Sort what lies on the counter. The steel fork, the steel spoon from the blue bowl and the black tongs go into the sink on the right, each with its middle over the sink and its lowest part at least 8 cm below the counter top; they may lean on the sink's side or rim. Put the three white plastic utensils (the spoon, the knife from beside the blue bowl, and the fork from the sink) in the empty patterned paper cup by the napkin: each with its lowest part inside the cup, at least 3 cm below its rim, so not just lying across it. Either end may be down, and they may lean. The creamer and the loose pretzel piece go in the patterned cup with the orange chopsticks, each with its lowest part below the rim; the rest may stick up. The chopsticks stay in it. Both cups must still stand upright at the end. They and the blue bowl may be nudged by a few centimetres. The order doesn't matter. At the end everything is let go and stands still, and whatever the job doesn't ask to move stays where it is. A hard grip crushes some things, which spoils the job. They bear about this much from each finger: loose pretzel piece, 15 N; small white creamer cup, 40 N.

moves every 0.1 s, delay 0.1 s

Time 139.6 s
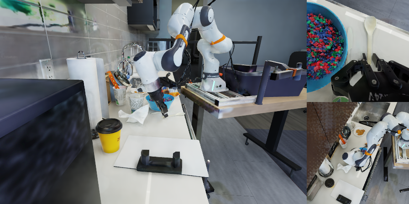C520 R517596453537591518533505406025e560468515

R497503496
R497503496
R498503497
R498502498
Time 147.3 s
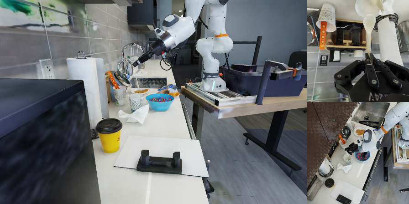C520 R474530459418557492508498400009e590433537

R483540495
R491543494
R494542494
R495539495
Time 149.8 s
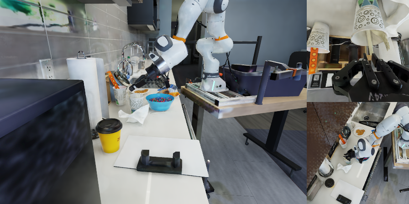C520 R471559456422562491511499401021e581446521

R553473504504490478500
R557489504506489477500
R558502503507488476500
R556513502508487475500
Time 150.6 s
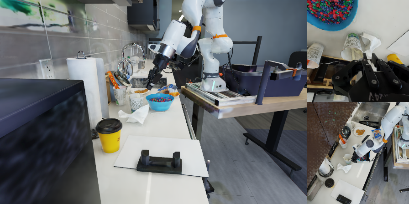C520 R495559450460590485531498405022e581438534

R529543509513487476500
R521544508512488478500
R515542505510490480500
R512536503509491483500
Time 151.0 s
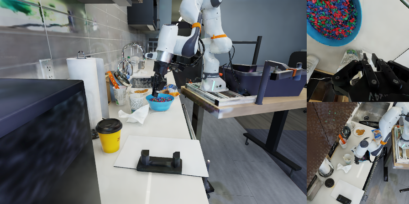C520 R502568453479597491540500409022e577440533

R510525501506494487500
R510519501505495490500
R511514503504496492500
R512512505504496492500
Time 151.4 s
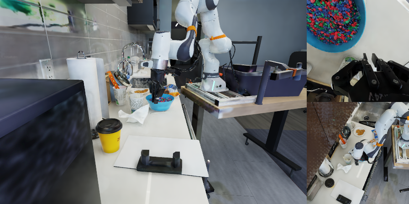C520 R502578453491599495546500411022e570446531

R512511506504497493500
R511510506504497493500
R511509505504497493500
R511509505504497493500
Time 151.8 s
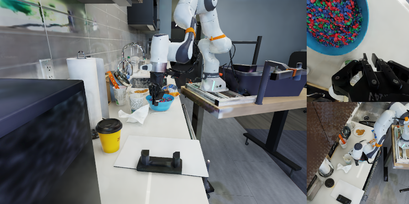C520 R503581454493600497547500412022e568447530

R511509505503497493500
R511506504503498494500
R511504503503498494500
R511501502502498495500
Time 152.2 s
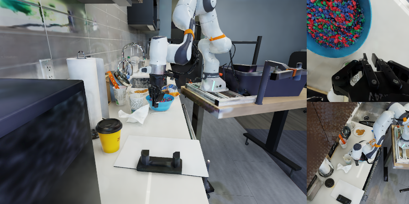C520 R503584455496600498549500413022e567449529

R511500502502498495500
R511499502502499495500
R511499503502499495500
R509499502502499496500
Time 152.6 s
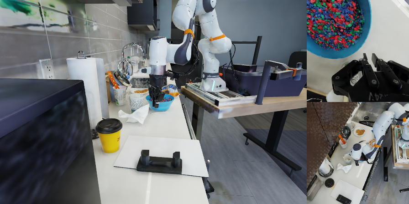C520 R504584456498600499549500413022e567449529

R506499502
R503499501
R502499501
hold
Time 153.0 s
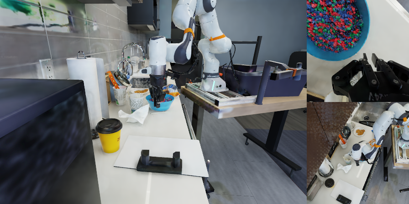C520 R506584456501600500550500413022e567449529

hold
R501500505
R502500509
R503500512
R503500516
R503499518
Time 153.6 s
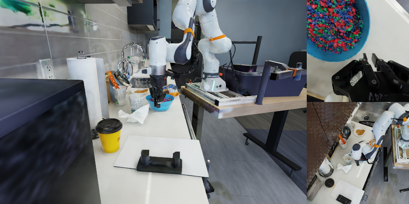C520 R506585456501600500550500413022e567449529

R503498519
R503496519
R504496519
R504495518
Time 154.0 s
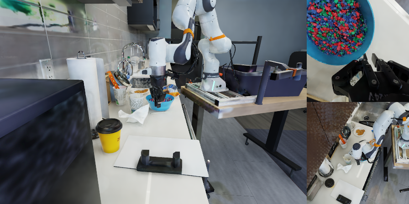C520 R507586460502600501550500413022e567448530

R504496519499500503500
R503497517499500503500
R502497517499500503500
R502497518
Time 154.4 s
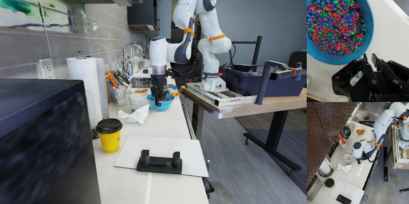C520 R508585462502600501550500413022e568447531

R501497517
R501497515
R500497512
R500498510
